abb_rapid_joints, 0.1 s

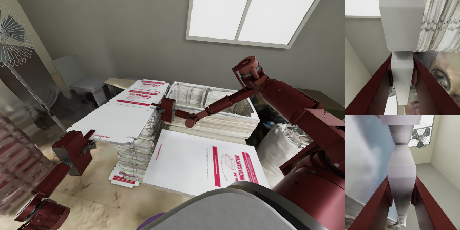R joints 5 63 -46 -82 -62 45 84, 740 -237 191, 79 61 -4, 12 -8 99, 17. L joints 58 68 -35 -114 19 44 40, 581 125 240, 88 -46 -16, -13 9 -99, 17. Base. Head -28 40. Camera 91 -24 693, 66 -38 -65, -46 -89 5
T_ROB_R: MoveAbsJ [5.0,62.8,-46.0,-81.8,-62.4,45.2,83.9], vmax, fine, tool0;
T_ROB_R: g_MoveTo 16.8;
T_ROB_L: MoveAbsJ [58.4,68.4,-35.2,-113.7,19.3,44.5,39.9], vmax, fine, tool0;
T_ROB_L: g_MoveTo 17.4;
Set_base [0.0,0.0,0.0];
Set_head [-27.8,39.9];

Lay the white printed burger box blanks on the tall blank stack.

T_ROB_R: MoveAbsJ [5.0,62.9,-46.0,-81.8,-62.3,44.9,84.3], vmax, fine, tool0;
T_ROB_R: g_MoveTo 31.8;
T_ROB_L: MoveAbsJ [58.3,68.4,-35.2,-113.8,19.3,44.4,39.8], vmax, fine, tool0;
T_ROB_L: g_MoveTo 13.8;
Set_base [-0.3,0.0,0.0];
